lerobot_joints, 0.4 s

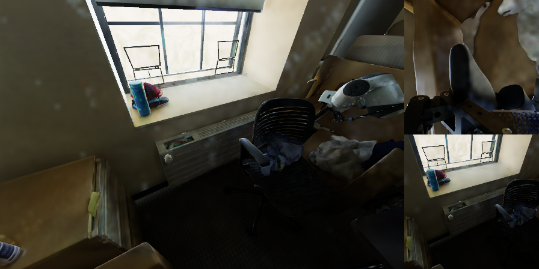R joints -2 38 9 -107 -89 136 -2, 700 -32 349, 47 -60 -65, -81 -2 -58, 89. Camera 113 873 783, 75 -14 -65, -17 -98 1
{"j1.pos": -1.9, "j2.pos": 38.5, "j3.pos": 9.0, "j4.pos": -106.8, "j5.pos": -89.1, "j6.pos": 136.1, "j7.pos": -2.0, "grip.pos": 100}

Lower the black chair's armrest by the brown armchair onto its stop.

{"j1.pos": 3.8, "j2.pos": 40.7, "j3.pos": 6.4, "j4.pos": -118.4, "j5.pos": -96.3, "j6.pos": 126.1, "j7.pos": 36.2, "grip.pos": 100}
